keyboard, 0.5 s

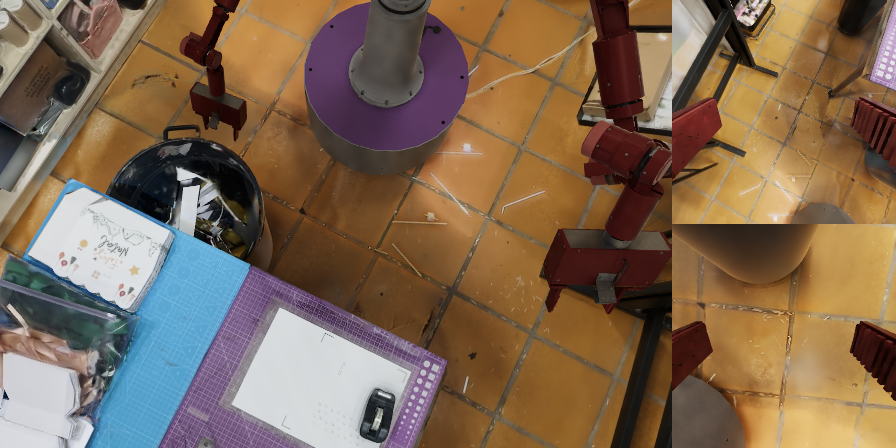R -365 1505 637, -13 95 -29, -93 -1 38, 92. L 423 884 54, -1 83 -56, -100 0 3, 92. Base. Camera 1062, 0 98 22, 100 0 0

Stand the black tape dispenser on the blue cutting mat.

B 19 1 -2.9
